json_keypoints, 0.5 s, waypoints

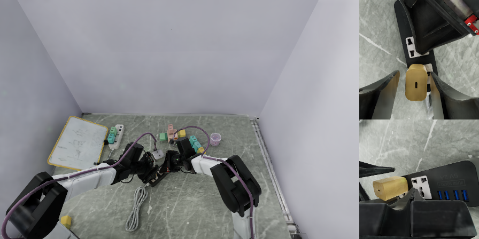R 340 21 46, 21 77 -60, 33 -64 -70, 0. L 322 62 61, 39 -58 -72, -84 -55 -1, 48. Camera -61 -64 864, 67 0 -74, 1 -100 1
{"right": {"points": [314.9, -71.4, 118.2, 336.7, 27.4, 52.9, 343.3, 14.6, 38.9]}, "left": {"points": [275.3, 130.8, 148.0, 293.0, 43.0, 61.1, 350.2, 80.6, 61.7]}}

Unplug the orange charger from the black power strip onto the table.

{"right": {"points": [303.7, -79.4, 100.3, 323.7, 15.4, 28.9, 329.6, 1.9, 15.4]}, "left": {"points": [272.7, 131.8, 142.7, 288.0, 42.7, 56.7, 345.6, 79.6, 55.9]}}
